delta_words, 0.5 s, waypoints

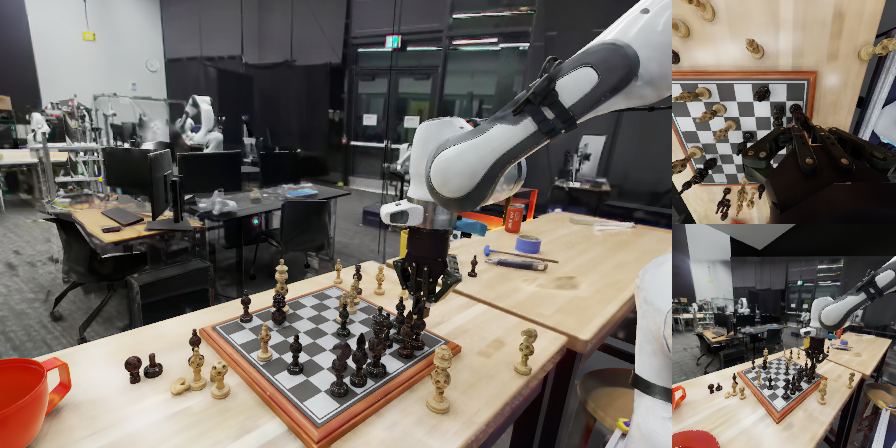R 174 316 622, 1 100 0, 66 -1 -75, 12. Camera 418, 1 25 97, 100 -5 0

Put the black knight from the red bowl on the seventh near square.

R down 4 tipaway 0 close 9
